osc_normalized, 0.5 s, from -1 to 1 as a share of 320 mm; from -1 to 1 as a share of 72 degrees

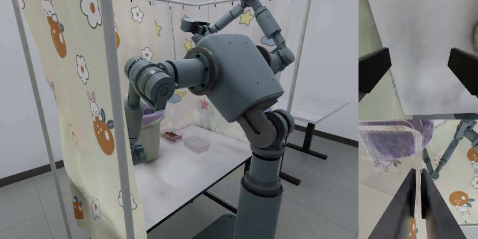R 442 10 477, 13 86 -50, -90 31 30, 6. L 449 410 139, -1 -1 -100, 0 -100 1, 88. Camera -549 720 665, 72 -60 -34, -64 -77 0

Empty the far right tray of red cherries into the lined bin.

[0.097, -0.291, -0.467, -0.252, -0.031, -0.057, 0.95, 0.000, 0.000, 0.000, 0.000, 0.000, 0.000, -0.99]
